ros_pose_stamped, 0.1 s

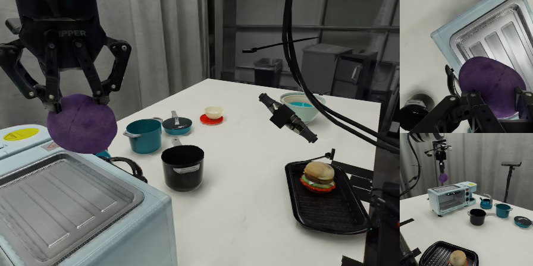R 584 329 317, 3 4 -100, 58 81 4, 37. Camera 294 501 445, 49 -74 -45, -84 -54 -3
pose: {position: {x: 0.5839, y: 0.3293, z: 0.3171}, orientation: {x: 0.307, y: 0.951, z: 0.021, w: 0.006}}
gripper: {position: 0.0374}

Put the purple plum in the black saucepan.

pose: {position: {x: 0.5823, y: 0.3281, z: 0.3177}, orientation: {x: 0.307, y: 0.952, z: 0.021, w: 0.007}}
gripper: {position: 0.0282}
